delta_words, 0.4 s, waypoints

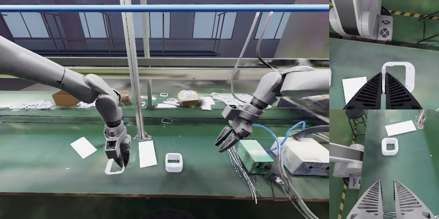R 260 466 454, -41 91 -1, -1 0 100, 33. L -194 543 414, 0 100 0, -99 0 -11, 8. Base. Camera 627, 0 50 86, 100 0 0

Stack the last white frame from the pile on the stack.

R right 0 open 1 L right 100 down 1 away 41 ccw 24 close 8 B500500500
